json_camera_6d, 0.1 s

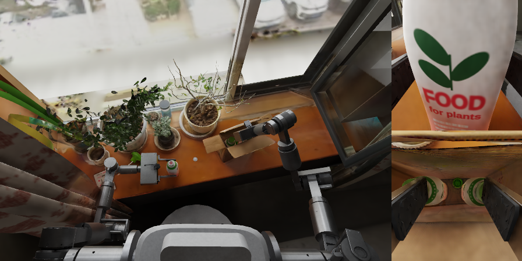R 245 12 1182, -14 7 99, 93 -32 16, 52. L -119 203 1251, 99 -1 13, 7 91 -41, 80. Camera 1309, 1 -42 -91
{"right": {"position": [0.245, 0.012, 1.182], "rotation": [-0.329, -0.944, 0.022, 0.934, -0.321, 0.155], "gripper": 0.052}, "left": {"position": [-0.119, 0.203, 1.251], "rotation": [0.116, -0.419, -0.901, 0.068, 0.908, -0.413], "gripper": 0.080}}

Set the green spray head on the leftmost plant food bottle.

{"right": {"position": [0.245, 0.012, 1.182], "rotation": [-0.329, -0.944, 0.022, 0.934, -0.321, 0.155], "gripper": 0.051}, "left": {"position": [-0.119, 0.203, 1.251], "rotation": [0.116, -0.419, -0.901, 0.068, 0.908, -0.413], "gripper": 0.080}}
